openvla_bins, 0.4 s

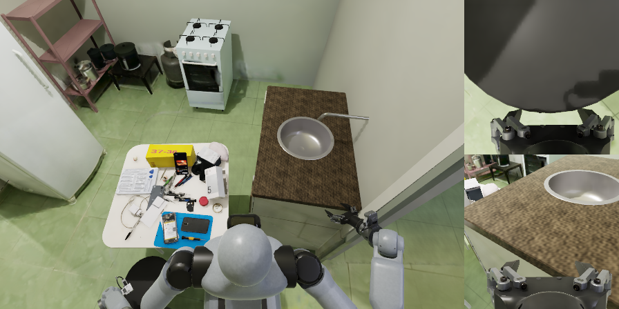R 493 257 1144, -30 -26 92, 92 -32 21, 90. L -638 886 1411, -11 58 81, 62 67 -39, 90. Camera 1328, -3 -57 -82

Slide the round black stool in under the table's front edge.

128 128 128 128 128 128 255 154 115 137 129 129 126 255
